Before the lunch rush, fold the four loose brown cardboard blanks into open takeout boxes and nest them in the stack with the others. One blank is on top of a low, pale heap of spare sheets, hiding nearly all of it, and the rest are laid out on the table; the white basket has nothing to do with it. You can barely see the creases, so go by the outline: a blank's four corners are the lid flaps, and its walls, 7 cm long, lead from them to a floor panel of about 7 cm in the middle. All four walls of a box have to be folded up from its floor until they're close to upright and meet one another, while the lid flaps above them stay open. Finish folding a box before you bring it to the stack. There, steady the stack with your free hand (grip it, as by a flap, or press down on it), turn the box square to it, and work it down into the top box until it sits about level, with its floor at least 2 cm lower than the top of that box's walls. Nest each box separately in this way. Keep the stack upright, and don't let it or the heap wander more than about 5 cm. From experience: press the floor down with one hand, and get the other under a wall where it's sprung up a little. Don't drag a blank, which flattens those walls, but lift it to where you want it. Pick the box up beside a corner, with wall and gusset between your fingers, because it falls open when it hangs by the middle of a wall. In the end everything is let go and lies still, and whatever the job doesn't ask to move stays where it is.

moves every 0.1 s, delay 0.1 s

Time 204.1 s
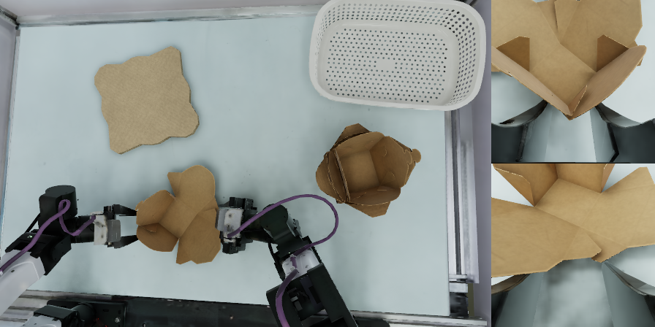C581 R453716236404526514515502599066 L418707235592539505509493401041

R482491510500505492500 L498494512506499503500
R481487510502505494500 L499494511506499502500
R481485510502505496500 L500496506504500501500
R480485510503504499500 L500498504503500501500
R480484510503504501500 L501499503
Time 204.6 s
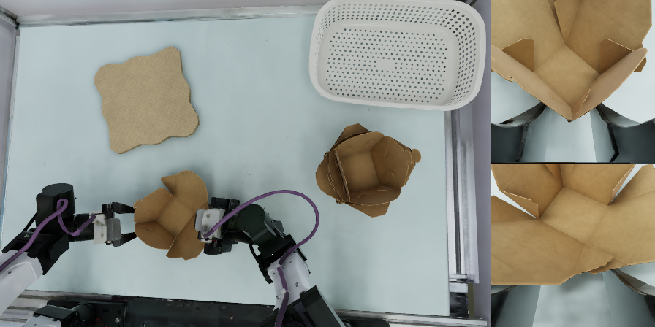C581 R446712235406532514516502599066 L418706237591541508509498400041

R479484511503504503488 L501499503
R478483511503504505488 L502498503501500499500
R479483512503504505476 L504498504502500497500
R479484511504503506484 L506497504502500495500
R481485512505503505489 L507499502501500494500
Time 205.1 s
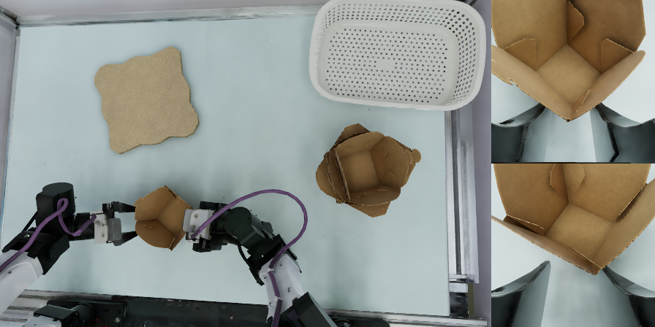C581 R441710235407532515517503598047 L418706238590542508509500400041

R483486510505501505500 L508501498499500494500
R483486508505500505500 L507503495498501494500
R483486505505498506500 L507503493497501495500
R483485504505498506500 L506503492496502495500
R483485503505497506500 L506503491496502495500
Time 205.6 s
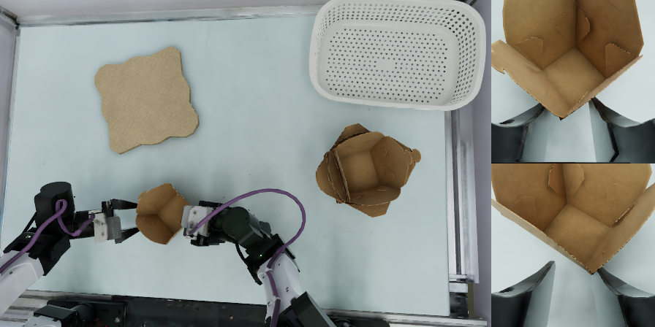C581 R441710237408533519522503598041 L418705240591540511511504401041

R483484504505497506500 L506503491496502495500
R484484503505497506500 L506503491496502495500
R486485501505497506500 L505503491496502495500
R488485499505496506500 L505501492496502496500
R488485499505496505500 L505500493497502496500
